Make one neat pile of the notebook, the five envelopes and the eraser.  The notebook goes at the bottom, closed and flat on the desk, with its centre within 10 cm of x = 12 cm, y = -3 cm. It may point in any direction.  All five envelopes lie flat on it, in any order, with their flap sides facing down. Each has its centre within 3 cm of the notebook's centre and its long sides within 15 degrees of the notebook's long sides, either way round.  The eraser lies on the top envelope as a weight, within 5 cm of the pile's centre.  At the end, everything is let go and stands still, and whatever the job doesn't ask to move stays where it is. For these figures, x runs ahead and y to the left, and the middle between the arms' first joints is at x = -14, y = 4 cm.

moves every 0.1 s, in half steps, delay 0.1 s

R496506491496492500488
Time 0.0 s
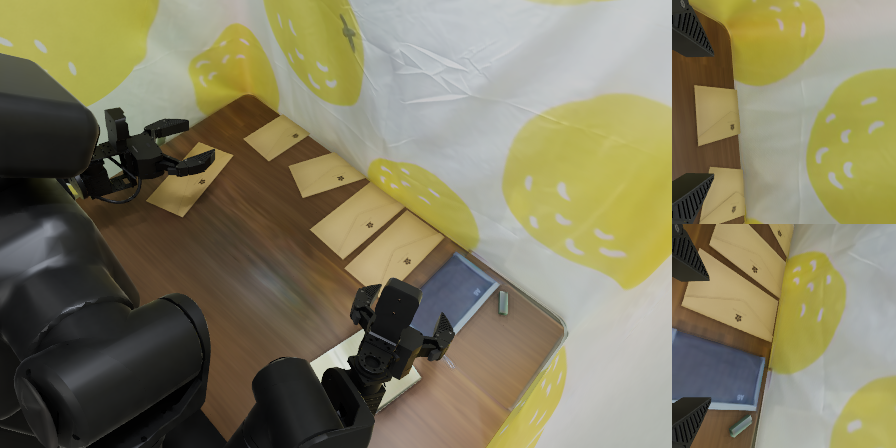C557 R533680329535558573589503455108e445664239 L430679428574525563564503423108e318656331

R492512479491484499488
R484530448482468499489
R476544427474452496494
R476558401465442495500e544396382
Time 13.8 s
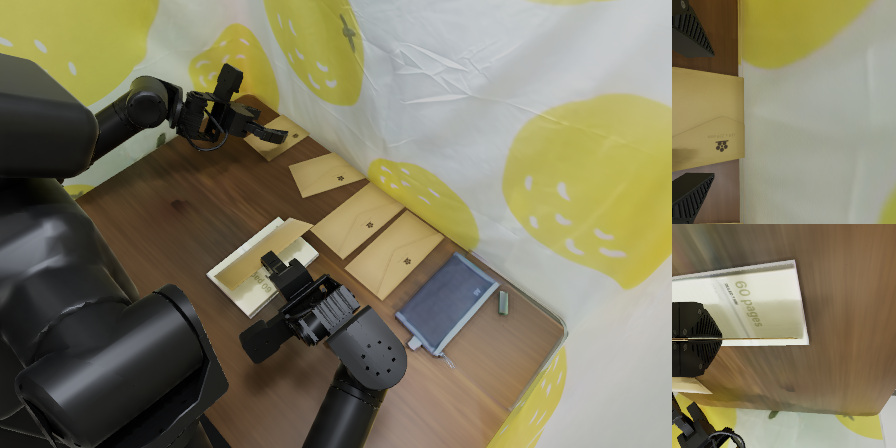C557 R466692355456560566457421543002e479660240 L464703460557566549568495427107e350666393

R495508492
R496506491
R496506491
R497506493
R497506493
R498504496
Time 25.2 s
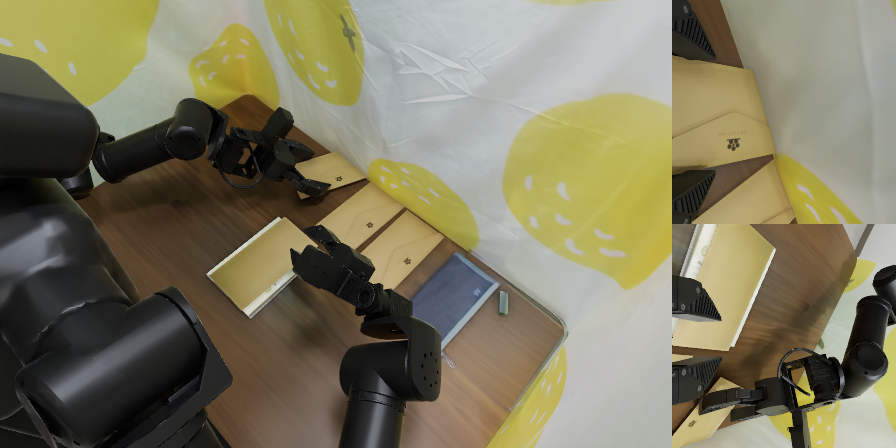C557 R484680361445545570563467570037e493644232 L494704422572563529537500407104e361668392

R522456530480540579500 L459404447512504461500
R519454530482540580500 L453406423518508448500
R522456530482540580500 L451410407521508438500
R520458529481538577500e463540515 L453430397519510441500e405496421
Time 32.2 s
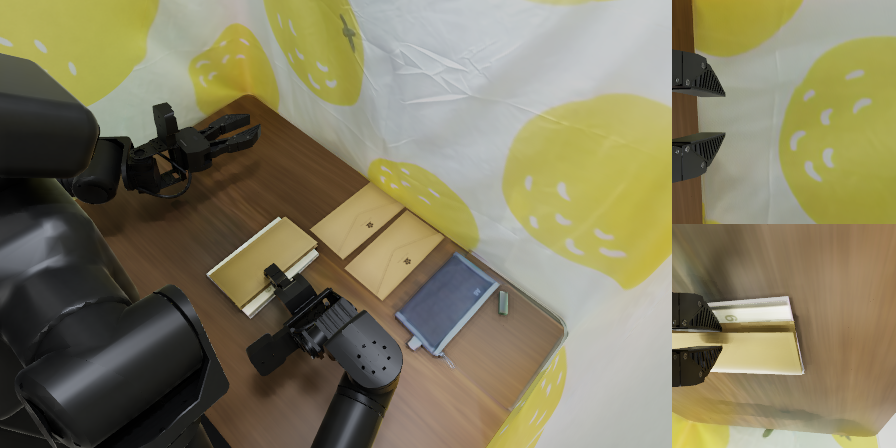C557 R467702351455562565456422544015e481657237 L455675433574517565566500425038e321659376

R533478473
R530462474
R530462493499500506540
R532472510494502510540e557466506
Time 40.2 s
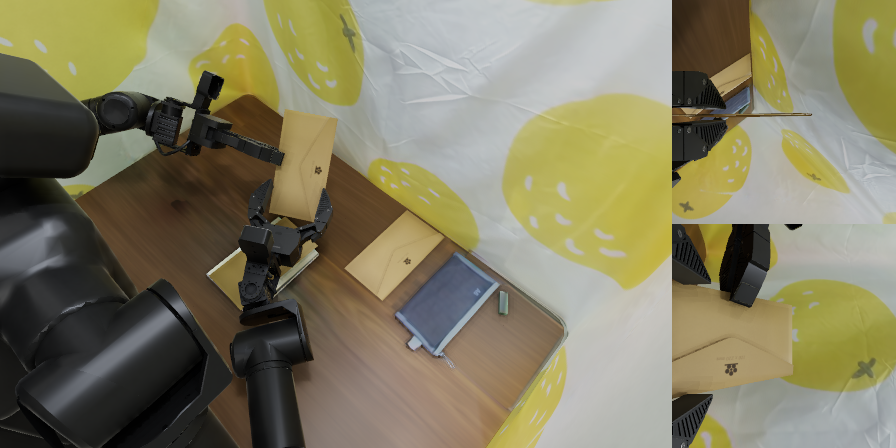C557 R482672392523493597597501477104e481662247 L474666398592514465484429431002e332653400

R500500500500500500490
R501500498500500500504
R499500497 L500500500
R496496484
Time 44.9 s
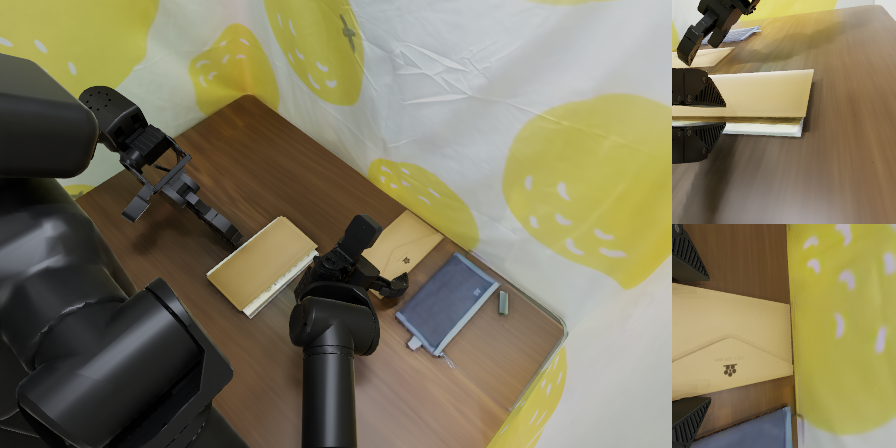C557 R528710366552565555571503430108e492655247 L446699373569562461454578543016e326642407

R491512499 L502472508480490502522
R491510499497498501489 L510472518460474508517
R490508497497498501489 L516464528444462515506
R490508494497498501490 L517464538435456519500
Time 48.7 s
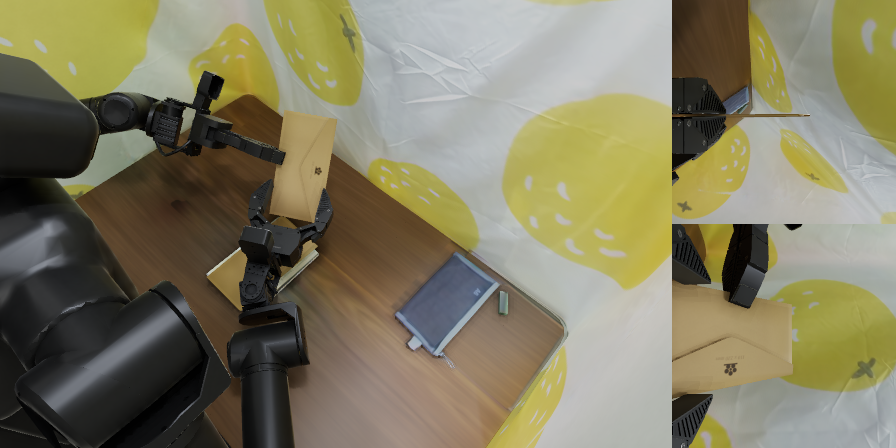C557 R482673392522493597597500478104e477663246 L474666398593514465484429431002e332651402

hold
R496498484
R493494470
R504494458 L496500495512506496499
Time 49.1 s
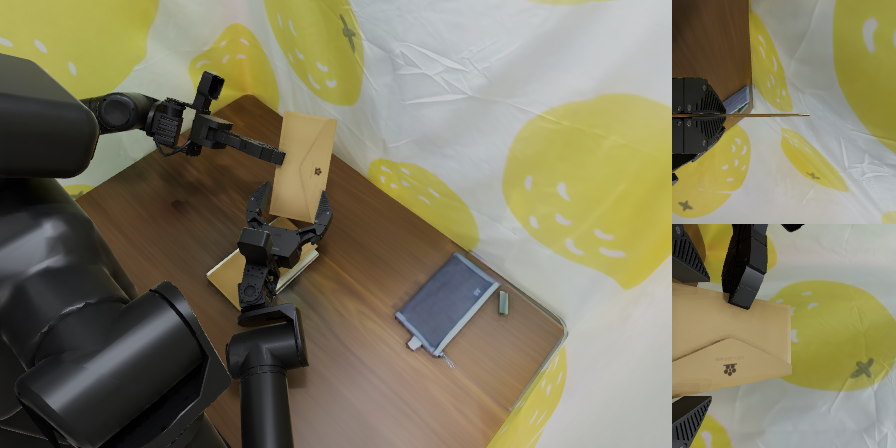C557 R481672389522493597597501478107e477662243 L474666398593513465484429431002e332651403

R516492454500502500500 L493500489524512491499
R555496440497512501500 L486500477547520484499
R586500428497518501500 L480500464566530477499
R612504430496522500500e510460452 L478496456573536472499
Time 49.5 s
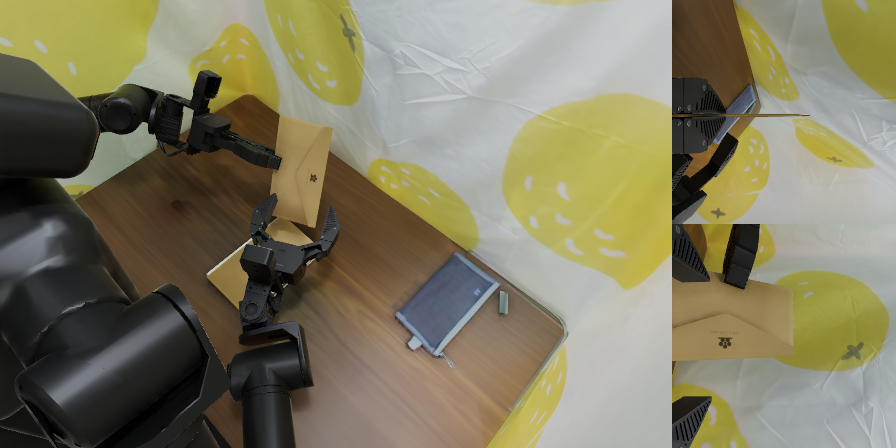C557 R491671378529494595596501471107e480656236 L471666394588517456466458416002e331649404

R625510436495524501500e508464460 L478496456574536470499
R613512461472520511460 L474498454576538471499
R594516484451514519460 L472498453579538471499
R566492510443504524460 L474502454580538469499e505496508
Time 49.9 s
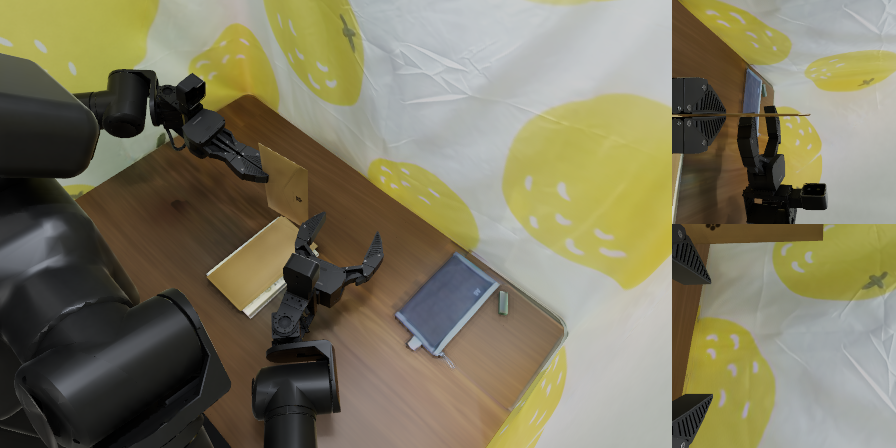C557 R513676369542517589590502457088e488647231 L466667385579528446440517422002e332647407

R536486515462500517460 L485502470546524481499e504502500
R536476522464500513460e552490546 L487504471545524480499
R527498514465500516470e541502548 L488504481534516486499
R551472519460498516483 L484512472543522484499
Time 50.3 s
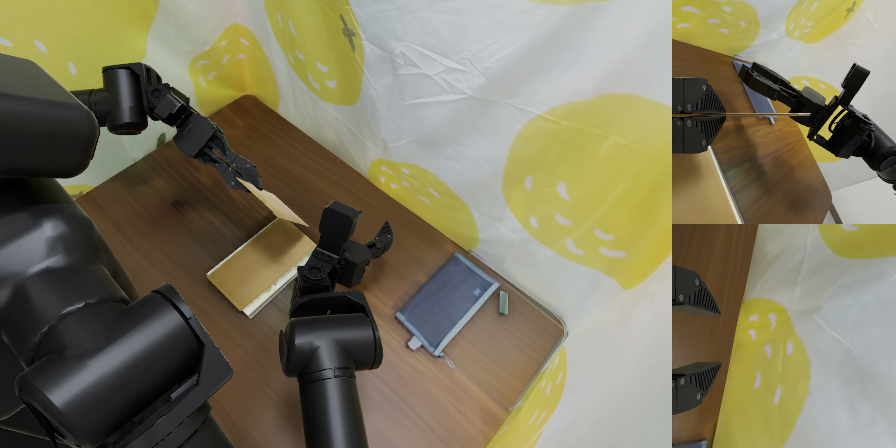C557 R520678371537550578590501456037e502639238 L462668379574537444433549444002e333646408

R567496513443500524495 L479528466566532477499
R606488492456496515500 L474532454576538471499
R618490471472488511500 L474534454576538471499
R637510436478490505500 L472540453576538471499
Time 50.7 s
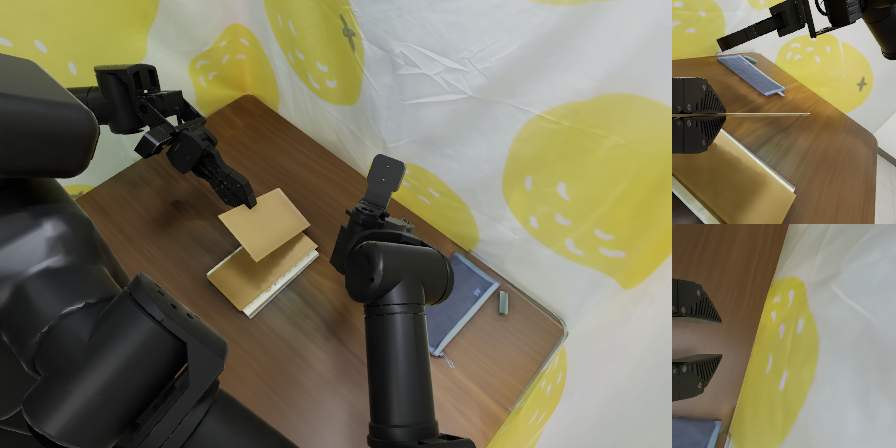C557 R534681368524577559592501461032e512635250 L458676373569552451438578495002e333644409

R637520421482490503500e519446481 L474544454574538470499
R634524418483490501500e513454482 L480546460555530479499e494512487
R629524419484490504500 L483548466536520487499e494518482
R627526418484488504500 L493536481516510493499
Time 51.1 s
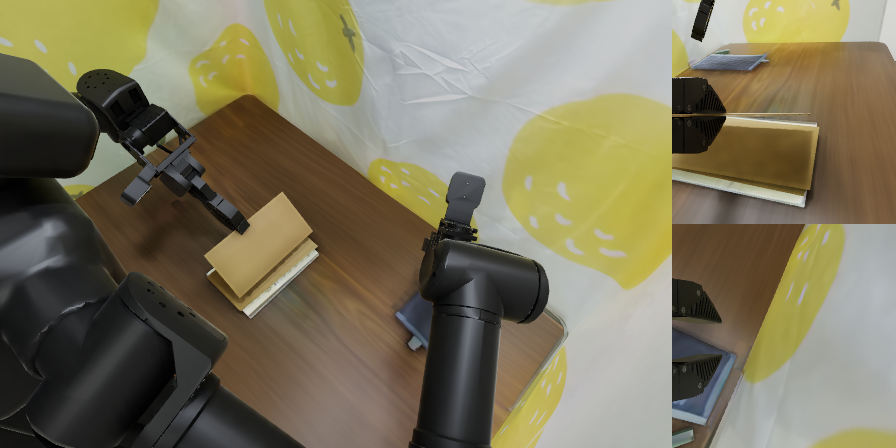C557 R559687353515584552596500471032e517624249 L454687367569561461454579542002e332644409

R629528415484488504500 L494522487
R609542433485492502500 L499512497
R588554451487494502500 L499506497
R544556485493496503500 L498504499
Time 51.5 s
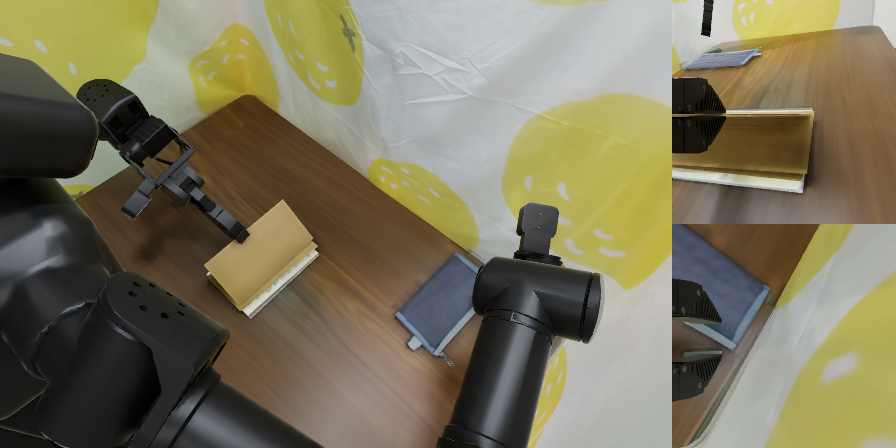C557 R581695339510589544598500479032e519620251 L454689365569560460456579543002e332646407

R522552499 L498504499
R502528508 L498504499
R499510502 L498504499
L497504501
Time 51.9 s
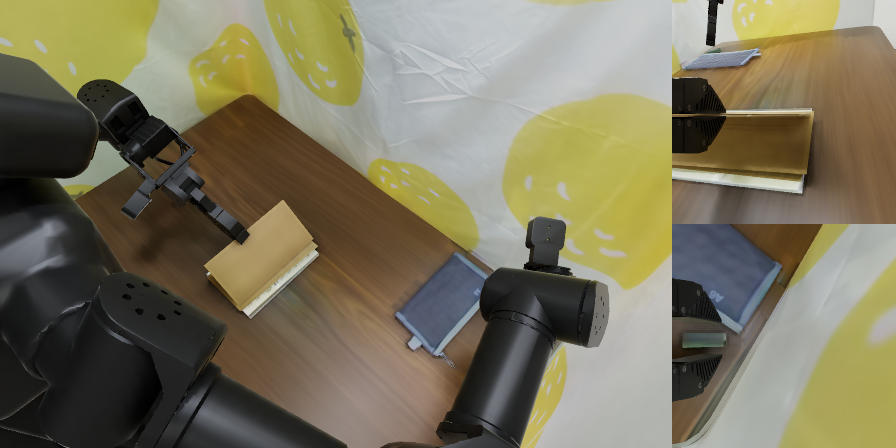C557 R584701339509590542598500479032e520623255 L454689365569560460456579543002e332646407

L497504501
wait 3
R500512496500504500500 L497506501500500500515
R500524493500510500500 L497512501500500500515
R498528496501506503500 L497526501498500499512
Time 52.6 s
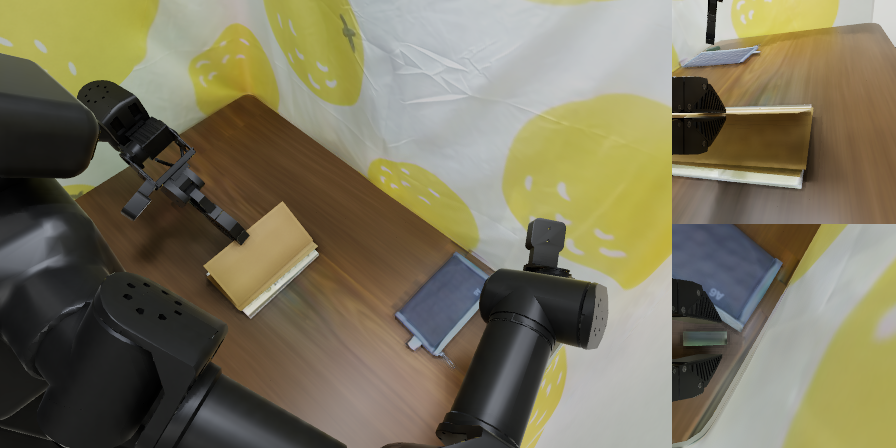C557 R584703339511590542597500475032e520624255 L453691365569561461456578544011e332646407

R496524500 L498536503498500499505
R500516500500500500487 L496540502
R498512499498500499487 L498536503
R498506499498500499478 L486518515
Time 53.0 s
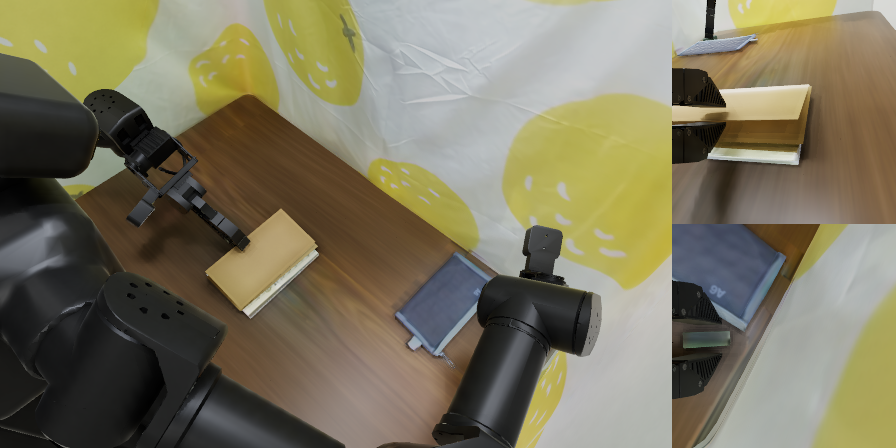C557 R584706339511590542597500475023e519625255 L452700367569561461456578544015e330645406

R498504499500500500485 L474502527
R498504499500500500491 L473478533
R498502499500500500495 L475462529
R496492500499500502495 L495456523
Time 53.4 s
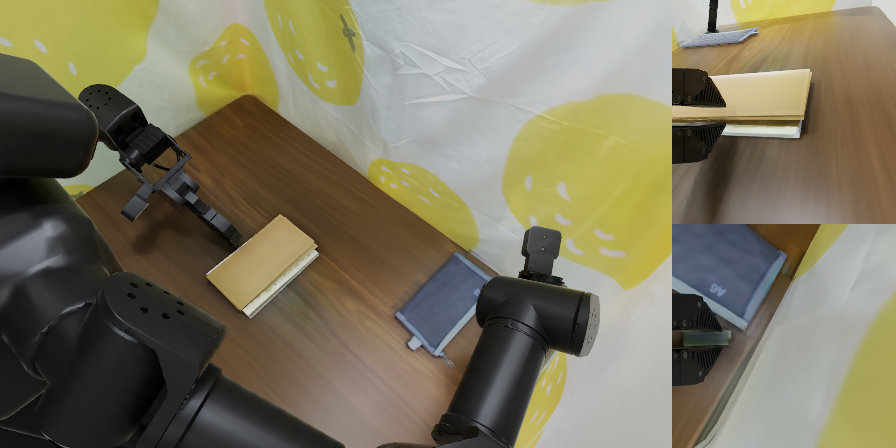C557 R584707339511590542597500474014e519625255 L446698372568561460455578543015e327641408

R494482499499498502495 L513462522
R467460501500494500504 L527454533
R442444500501492498500 L535444550
R405440499501486498500 L534448544
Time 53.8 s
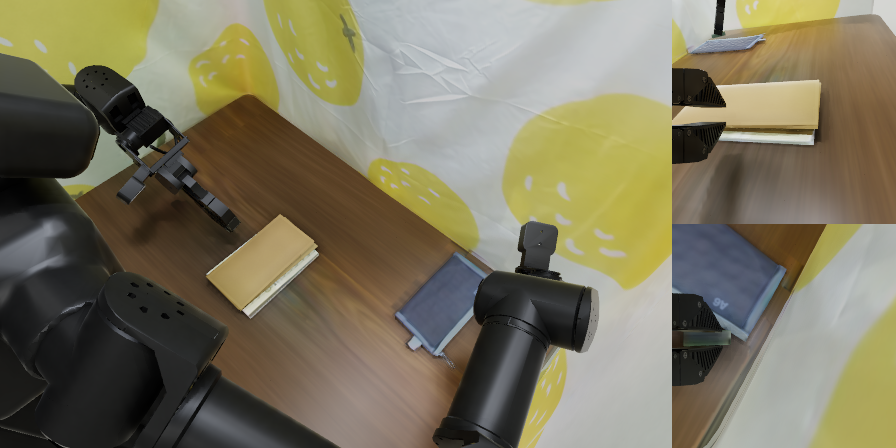C557 R577700339509590543597501477014e519621251 L448691378568562460455578543015e328638411

R381446496500482500490 L529458534
R366460501498480499504 L517476515
R367470508498480499500e488472462 L510486506
R359486520497480501500e491496480 L505490499
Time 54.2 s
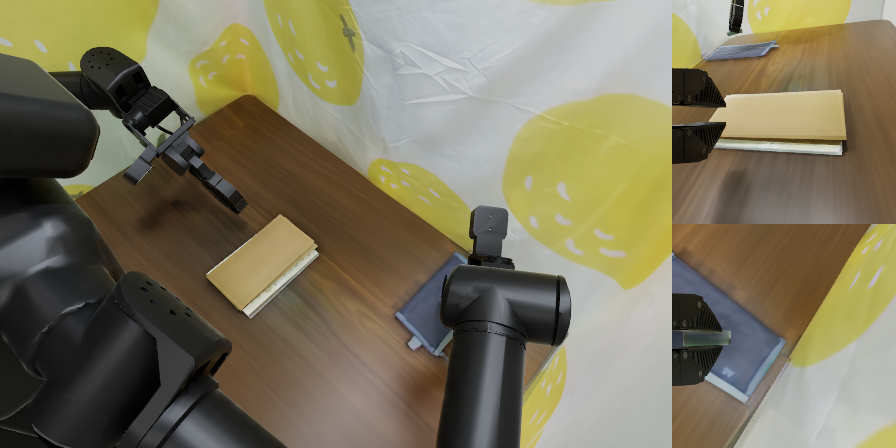C557 R552691340504590544599501489014e517614242 L451687383568562461455578544015e331638412

R359494529500480500500 L507490497
R355498534500478500500 L507490497
R356500537500478500500 L507490497
R358498540502478501490 L504492498
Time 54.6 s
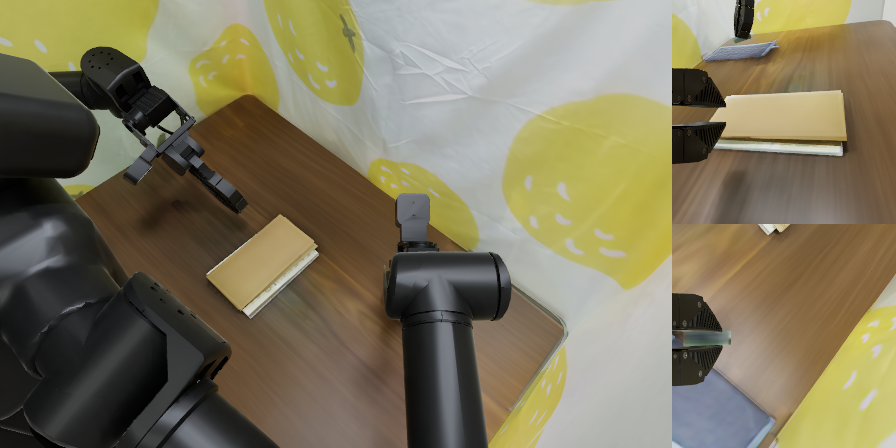C557 R524691346499590543600500502014e516618243 L451687383568561460455578543015e331638412

R360496542502478501504 L503494499
R358496540502478501500e499572563 L503496499
R355496543502476501500
R356498541502476501500
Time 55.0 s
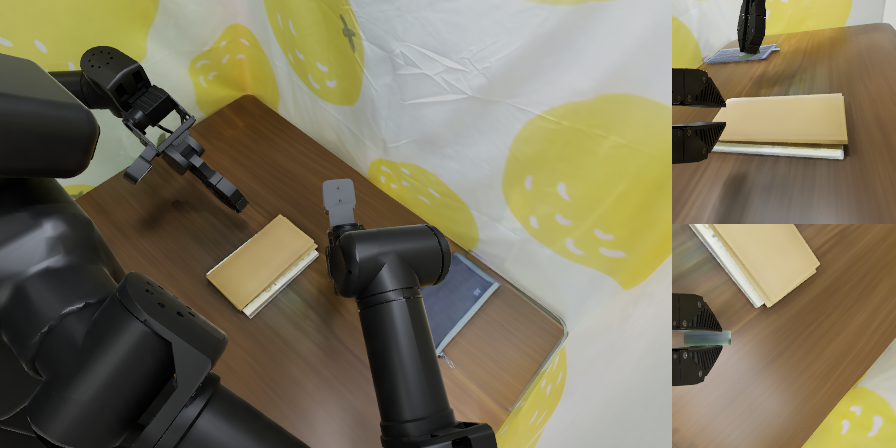C557 R497691353493590542599500516014e516631254 L452686383569561460456579543015e331638412

R355498543501478503490
R361516537501482503490e499530583
R365534533501486503504e491530576
R398544518500492500500
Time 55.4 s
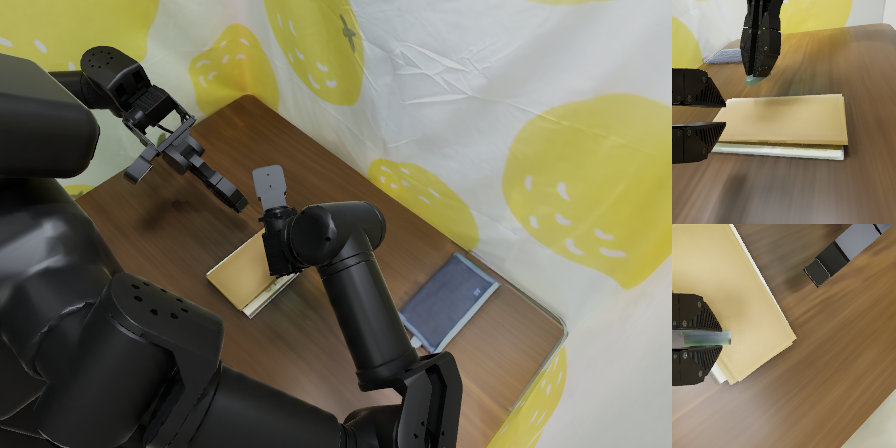C557 R470694361488590542596500527014e514641269 L452686383569561460456579543015e331638412

R419548510
R463536503498498499490
R480520498e504496505
R500508500500500500504e512486500
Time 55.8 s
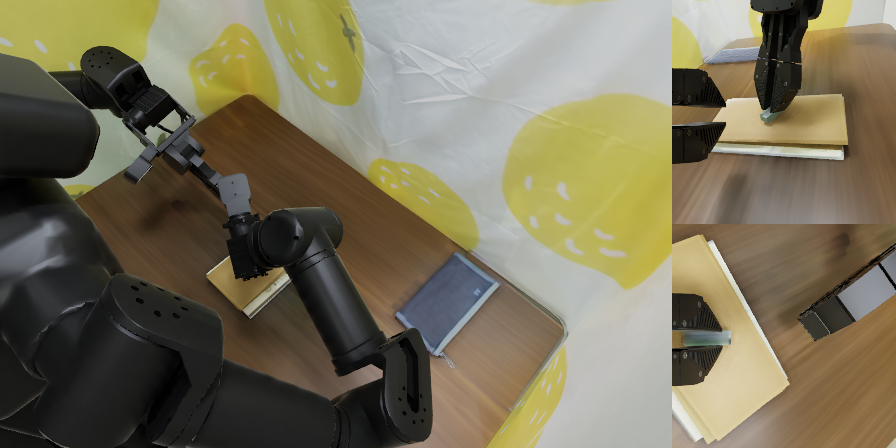C557 R460701363487590542596501529014e511646274 L452686383569561460456579543015e331638412

R504502498
R504500498
R501502498500500500490
hold
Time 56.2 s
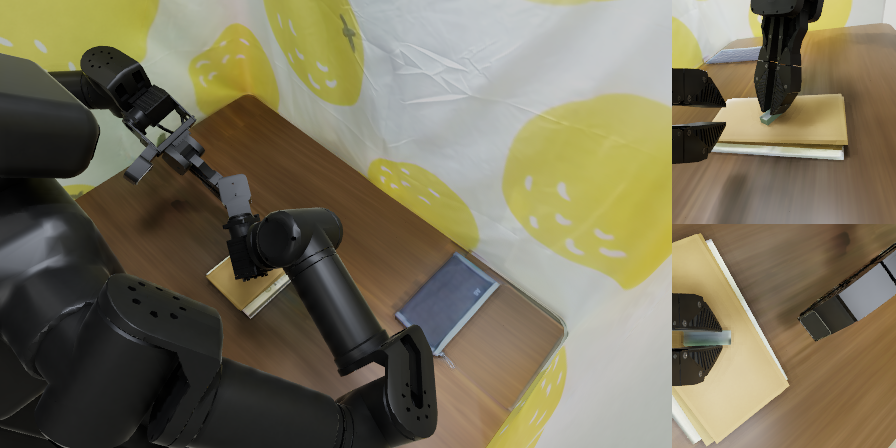C557 R460701363487590542596501529014e512644274 L452686383569561460456579543015e331638412

R501500498500500500504
hold
hold
R500500500500500500490
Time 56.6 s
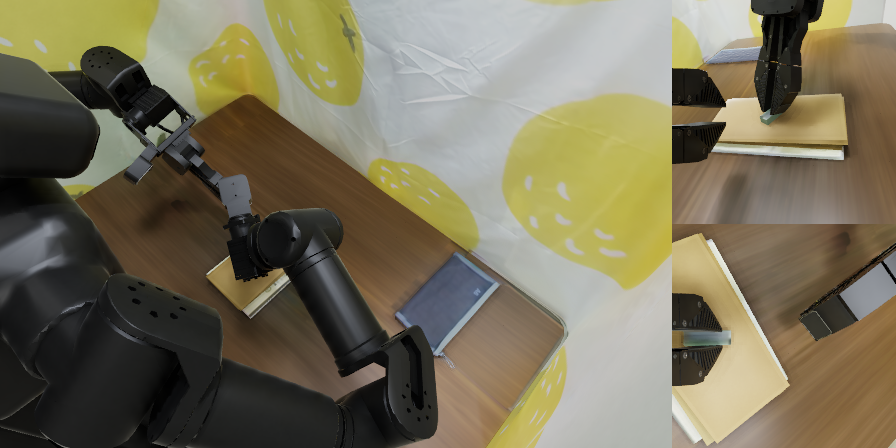C557 R460701363487590542596501529014e512644274 L452686383569561460456579543015e331638412

hold
R500500500500500500529
R500500500500500500529
R500494500500500500524
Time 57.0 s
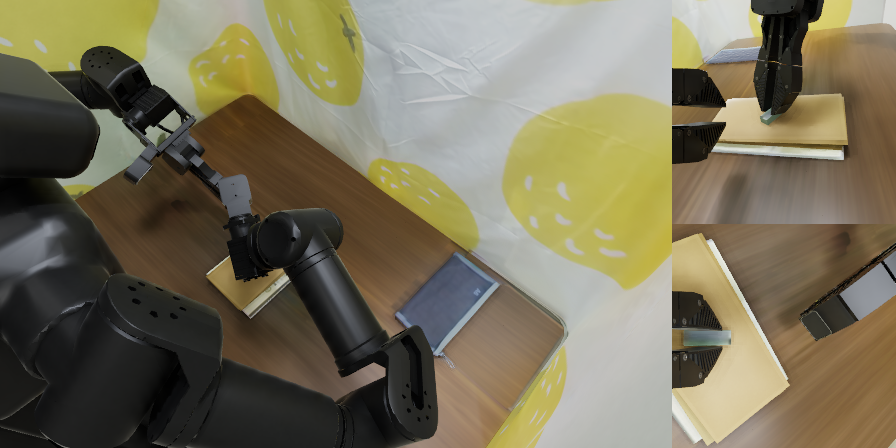C557 R460701363487590542596501529032e512644274 L452686383569561460456579543015e331638412

R500488500500500500510
R507470497e520472505
R512456491e527460502
R545436469
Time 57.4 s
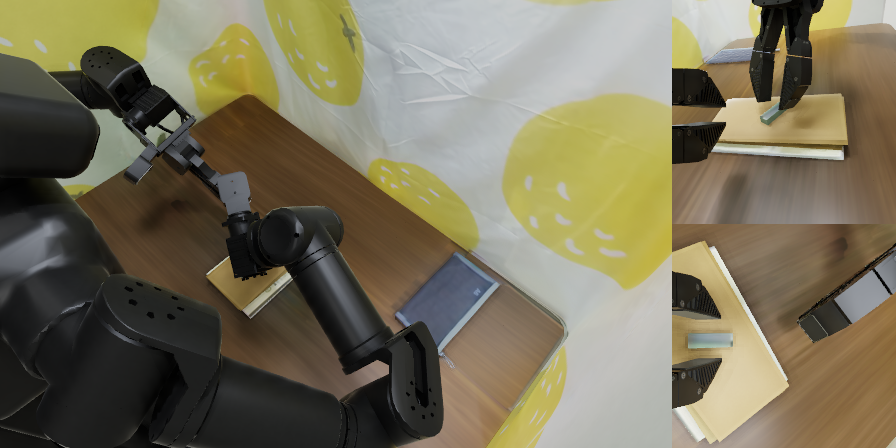C557 R461696361486590541596501529041e515639272 L452686383569561460456579543015e331638412

R568422445
R573434453
R557454464
R528478482
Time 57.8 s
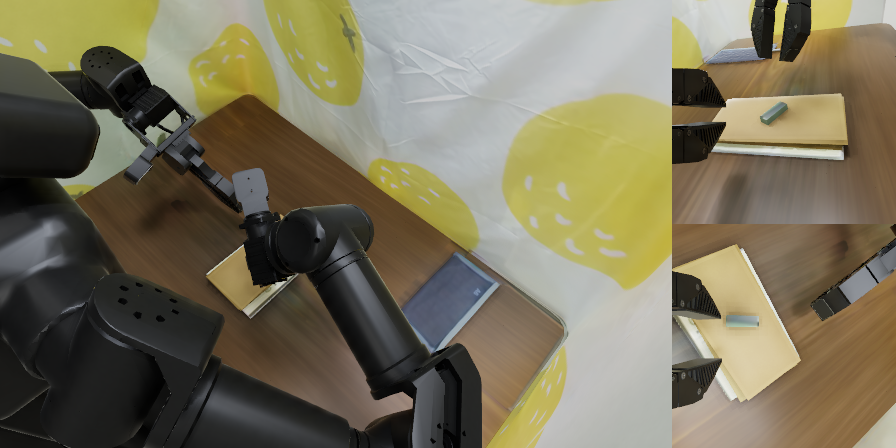C557 R471684351486590541596502529041e520628262 L452686383569561460456579543015e331638412

R514492497
hold
hold
hold
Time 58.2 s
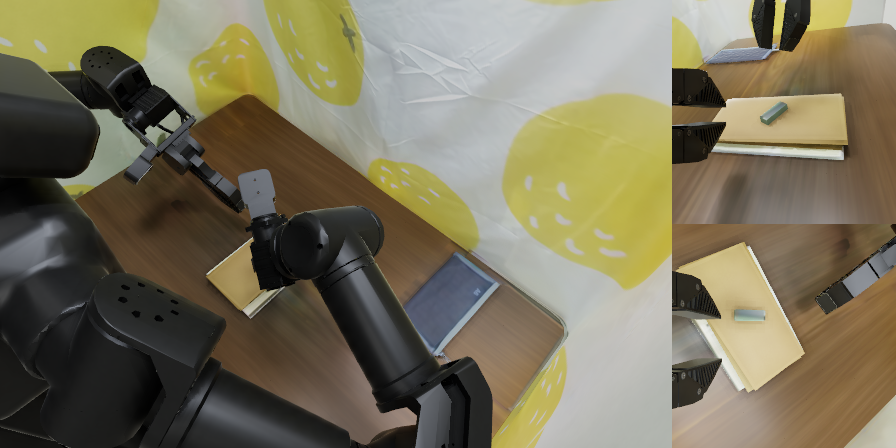C557 R473684350487590542596501529041e520625259 L452686383569561460456579543015e331638412

hold
hold
hold
hold
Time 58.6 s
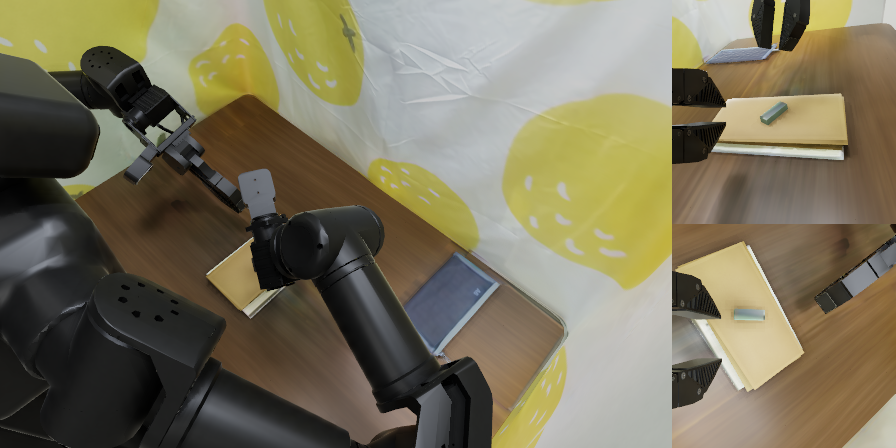C557 R473683350487590542596501529041e520625259 L452686383569561460456579543015e331638412

hold
hold
hold
hold
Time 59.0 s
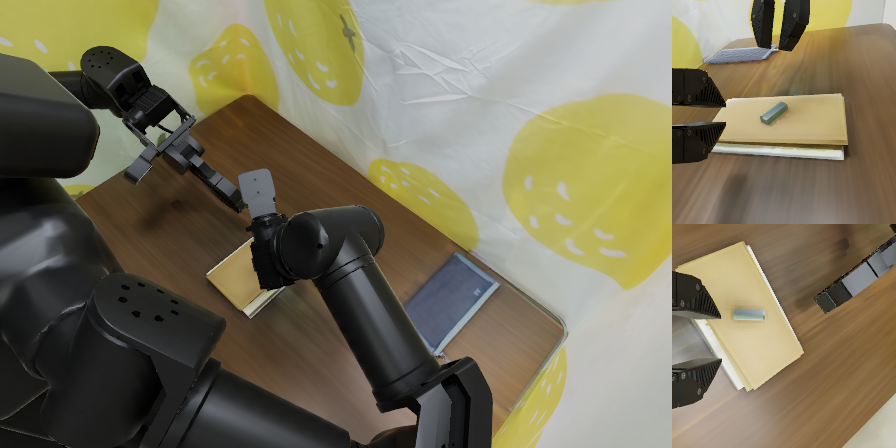C557 R473683350487590542596501529041e520625259 L452686383569561460456579543015e331638412

hold
